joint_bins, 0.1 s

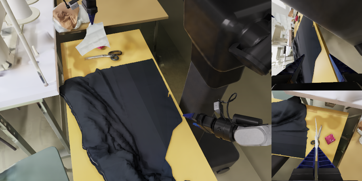R joints 73 -139 -57 -62 -129 65 -111, 429 -488 271, 14 3 -99, 21 -98 0, 9. L joints 37 53 -36 -111 -36 -20 121, 74 118 54, 37 -75 -54, -62 23 -75, 90. Camera 463 556 904, -17 -62 -77, -96 27 0

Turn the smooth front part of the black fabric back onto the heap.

128 128 128 128 128 128 128 0 121 115 128 148 127 113 139 235
